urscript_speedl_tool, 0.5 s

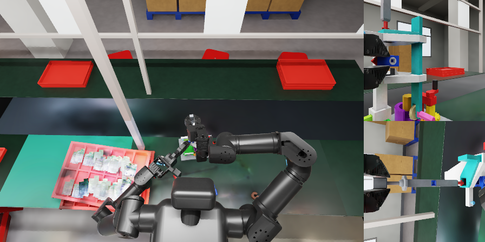R 32 873 567, -11 48 87, -99 -1 -13, 20. L 8 1134 547, 68 1 74, -1 100 0, 16. Camera 1319, -2 85 53, 100 2 0

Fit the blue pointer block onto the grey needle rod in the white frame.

speedl(in_tool([0.035, 0.000, 0.020, 0.00, 0.00, 0.00]), a=5) # right
rq_move(255) # right
speedl(in_tool([0.000, 0.000, 0.000, 0.00, 0.00, 0.00]), a=5) # left
rq_move(255) # left
